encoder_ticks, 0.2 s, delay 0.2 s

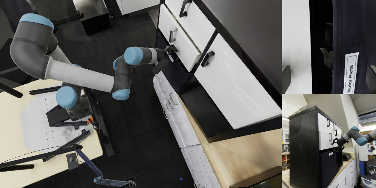R joints -207 -91 119 -165 -65 69, 618 -44 371, 78 7 -62, -62 -6 -79, 85. Camera 275 -468 1231, 12 31 -94, 93 -38 -1
-303,1014,3401,167,1305,2829,85

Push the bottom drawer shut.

-290,1037,3379,162,1296,2838,85
